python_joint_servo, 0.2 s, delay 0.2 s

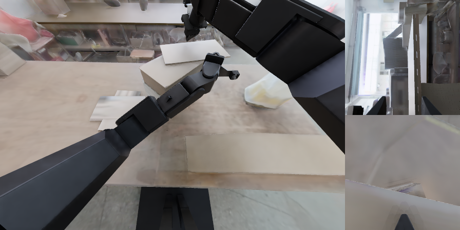R joints -82 10 69 -50 -69 -11 70, 798 -53 300, 44 21 -87, 42 -91 0, 0. L joints 42 6 -54 85 -57 -23 -38, 653 -166 284, 92 -40 0, -1 0 -100, 30. Torso joints 42. Base. Camera 218 24 526, 50 0 -86, 0 -100 0
right.servo_j([-1.426, 0.179, 1.212, -0.864, -1.211, -0.194, 1.219])
right.gripper.move(0.000)
left.servo_j([0.734, 0.105, -0.934, 1.475, -1.001, -0.400, -0.658])
left.gripper.move(0.030)
torso.move(0.042)
base.move(0.000, 0.000, 0.000)

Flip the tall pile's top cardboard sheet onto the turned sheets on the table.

right.servo_j([-1.423, 0.179, 1.216, -0.872, -1.211, -0.211, 1.201])
left.gripper.move(0.031)
